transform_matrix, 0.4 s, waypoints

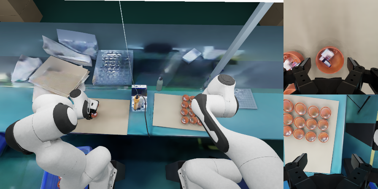R 325 -306 304, -2 2 -100, -100 0 2, 85. L 404 431 45, 0 -2 -100, -99 12 0, 72. Camera -13 33 1141, 47 1 -88, 1 -100 0
right matrix: -0.003 -1.000 -0.024 0.325 -1.000 0.002 0.015 -0.306 -0.015 0.024 -1.000 0.304; gripper: 0.085
left matrix: -0.124 -0.992 -0.002 0.404 -0.992 0.124 -0.019 0.431 0.019 0.000 -1.000 0.045; gripper: 0.072

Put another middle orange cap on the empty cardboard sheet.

left matrix: -0.023 -1.000 -0.006 0.354 -1.000 0.023 0.002 0.483 -0.002 0.006 -1.000 0.115
